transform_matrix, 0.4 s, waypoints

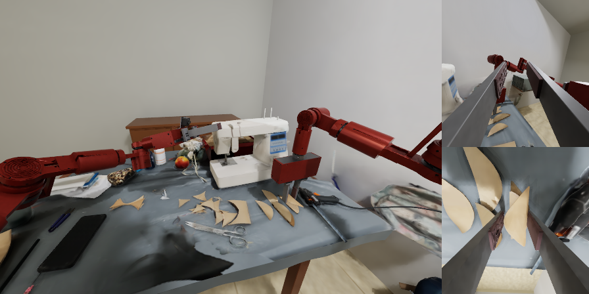R 554 -251 31, 0 0 -100, 34 -94 0, 33. L 533 23 308, -23 -93 29, -95 28 15, 30. Base. Camera 99 0 426, 92 1 -38, 2 -100 0
right matrix: 0.942 0.336 -0.002 0.554 0.336 -0.942 -0.001 -0.251 -0.002 0.000 -1.000 0.031; gripper: 0.033
left matrix: 0.215 -0.950 -0.226 0.533 0.238 0.276 -0.931 0.023 0.947 0.146 0.286 0.308; gripper: 0.030
base: 0.000 0.000 0.000

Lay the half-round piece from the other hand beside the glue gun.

right matrix: 0.942 0.337 -0.002 0.554 0.337 -0.942 0.001 -0.250 -0.001 -0.002 -1.000 0.024; gripper: 0.023
